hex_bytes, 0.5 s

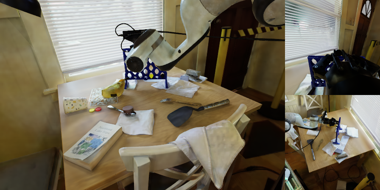R -4 186 935, 11 -3 99, 99 -3 -11, 30. Camera 459, -3 48 87, 100 7 0

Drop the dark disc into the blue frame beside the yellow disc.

7F87FF8007F07F27FDFFD
